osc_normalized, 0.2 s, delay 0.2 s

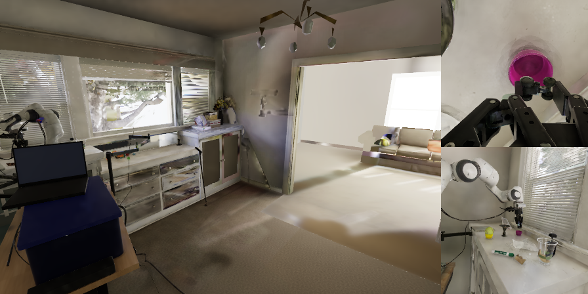R 636 305 77, 13 -11 -98, 66 75 0, 39. Camera -2048 -81 601, 79 -56 -25, -58 -82 0

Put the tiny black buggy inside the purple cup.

[-0.002, -0.001, -0.006, 0.000, 0.000, 0.000, 0.99]
